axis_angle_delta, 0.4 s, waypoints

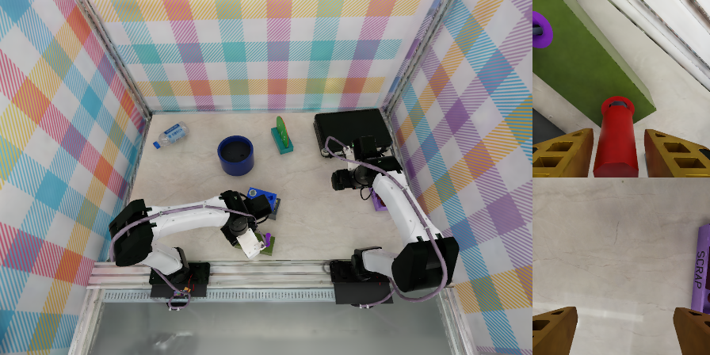R 269 -271 169, 37 4 -93, 13 -99 1, 69. L 112 97 86, 3 3 -100, -60 80 0, 36. Camera -172 1 967, 50 1 -87, -1 -100 -1

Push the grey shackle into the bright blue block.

right position: 0.0 0.0 0.0; gripper: 7.0
left position: 0.9 0.9 5.8; rotation: -0.48 0.44 0.76 3.3; gripper: 3.7
